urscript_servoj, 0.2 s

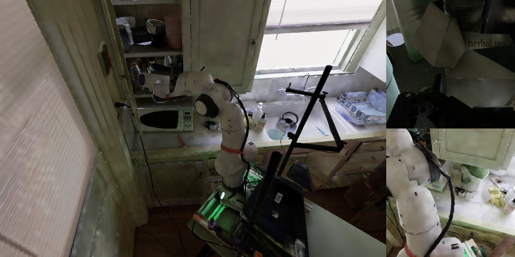R joints -13 18 12 -91 -69 108 -77, 695 -241 425, 16 -86 -48, -98 -18 0, 87. Camera -270 655 1197, 48 -55 -69, -76 -65 0
servoj([-0.2241, 0.3168, 0.2015, -1.5803, -1.2023, 1.8913, -1.3517])
rq_move(2)

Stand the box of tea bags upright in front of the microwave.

servoj([-0.2262, 0.3113, 0.2033, -1.5861, -1.1968, 1.8904, -1.3528])
rq_move(13)
